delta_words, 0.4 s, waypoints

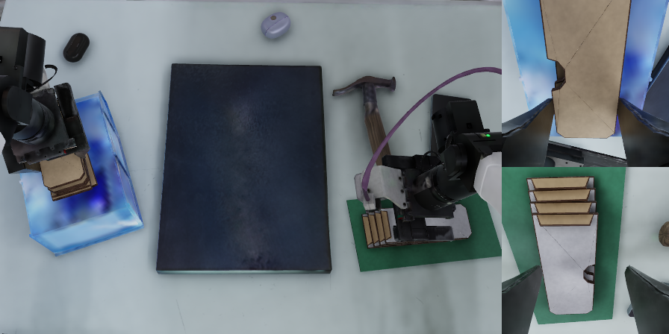R 272 822 272, -32 95 3, -7 -6 100, 83. L -295 716 323, -12 94 32, 94 1 34, 62. Camera 880, 0 92 39, 100 0 0

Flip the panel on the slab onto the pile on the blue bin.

R left 3 down 6 near 19 tipnear 4 tipleft 1 open 1 L right 0 tipaway 0 close 11
